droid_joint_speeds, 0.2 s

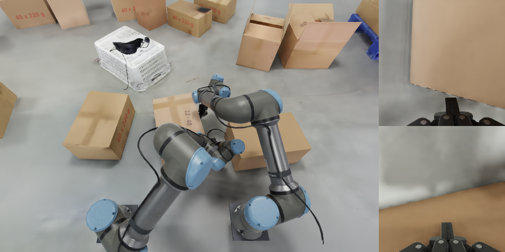R joints -73 -148 -67 -71 118 96, 679 -108 104, -39 34 -86, -92 -19 34, 0. L joints -137 -139 -97 -34 123 -154, 441 -159 95, 41 39 -83, 85 18 50, 0. Camera -153 -23 1222, 56 -1 -83, -1 -100 0

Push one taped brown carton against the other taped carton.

[0.01, -0.08, -0.01, 0.09, 0.00, 0.01, 1.00, 0.00, -0.11, 0.00, 0.11, 0.00, 0.00, 1.00]
